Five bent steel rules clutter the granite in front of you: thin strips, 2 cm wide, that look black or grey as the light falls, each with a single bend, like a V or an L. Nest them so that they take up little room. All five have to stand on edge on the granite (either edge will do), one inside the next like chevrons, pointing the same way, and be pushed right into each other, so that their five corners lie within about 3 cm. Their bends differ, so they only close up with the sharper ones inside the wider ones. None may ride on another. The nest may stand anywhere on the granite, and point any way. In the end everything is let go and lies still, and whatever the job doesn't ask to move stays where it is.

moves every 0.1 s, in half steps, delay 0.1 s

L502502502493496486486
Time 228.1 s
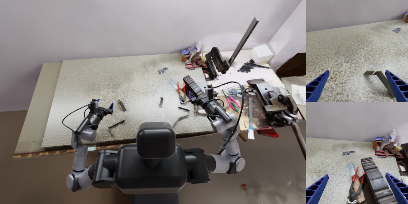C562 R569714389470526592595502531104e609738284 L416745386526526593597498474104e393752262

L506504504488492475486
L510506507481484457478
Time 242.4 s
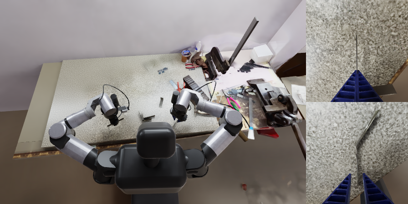C562 R540767354500600500578500437023e598692326 L430768352500600500547500412003e384696312

hold
hold
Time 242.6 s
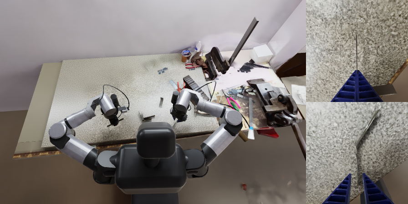C562 R540767354500600500578500437023e598692326 L430768352500600499547499412003e384696312

hold
hold
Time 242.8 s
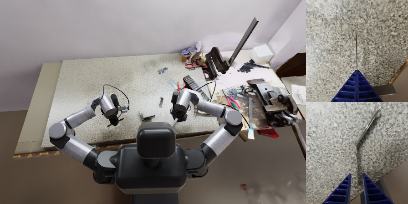C562 R540767355500600500578500437023e598692326 L430768352500600499547499412003e384695312

hold
R500522500500498500500 L519496511500486500498
R502544500 L537492522500472500499
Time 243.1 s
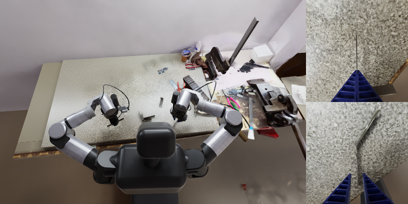C562 R540768355500600501578500437023e598692326 L431768352500600500549499413003e384696313

R502550494 L564490538502456500498
R500544494 L581490549502444502498
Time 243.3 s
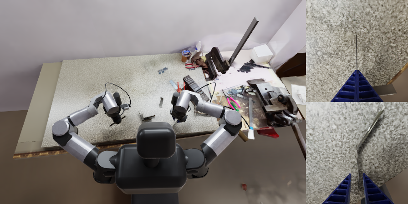C562 R540773355500600501578501437023e598694326 L436767355500600500561500421003e388697318

R500524496 L589492553500442500498
R500510496 L589496555500440500498
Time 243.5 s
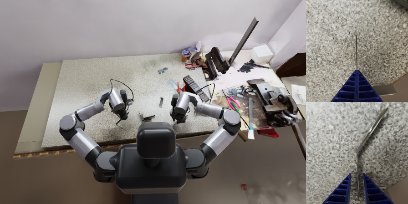C562 R540776355500600501578500438023e598696327 L445766360500600500577500436003e395698325

R498502498498498500477 L587500555500438502498e586488557
R500502498498498500477 L587504553500438502498e589484549
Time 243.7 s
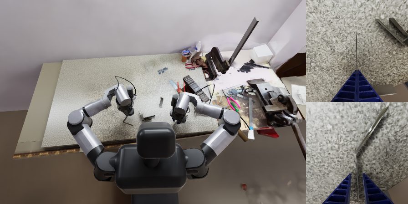C562 R540777355500600500578500438016e598696327 L455766366500600500590500455003e404699332

R500502498498500498490 L586506557500438502498
L587512555500438500498
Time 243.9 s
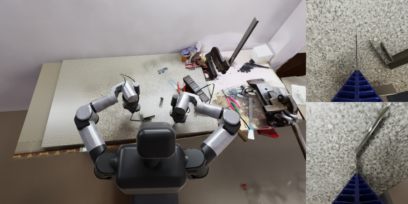C562 R540777355500600500579500438002e598696327 L464766371499600500597501478003e413698337

R500490498 L571512546500450500498
R500478498 L556510537500460502498
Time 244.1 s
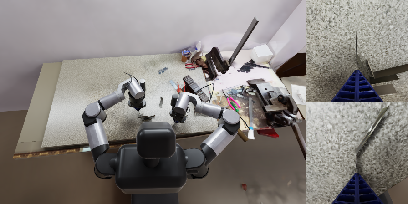C562 R540777354501600499578499438002e597696327 L473768376500600499600500499003e423699341

R500454502 L536508524500472502498
R500436504 L521506513500486500498e528486502
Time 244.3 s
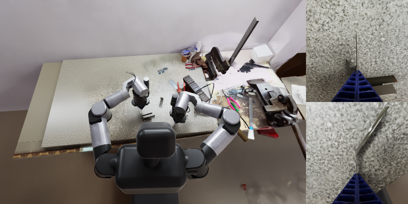C562 R540775354501600499578499438002e597696327 L477769379499600499599501510003e429699342

R498456506 L506512508500494500498e512488501
R498486504 L500520504
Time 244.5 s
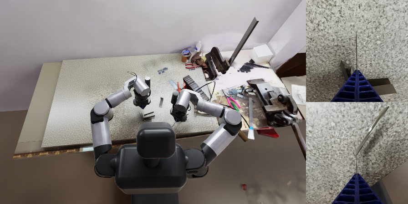C562 R540768354501600499578499438002e597693327 L480769381499600499599501516003e432698342

L500530500
L500536498
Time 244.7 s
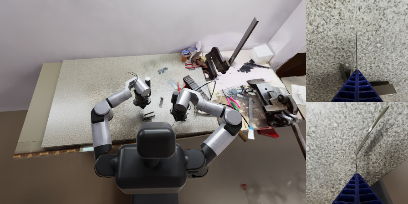C562 R540767355501600499578499438002e597692327 L480771381499600500599501516003e432698342

L500532496
L500526496
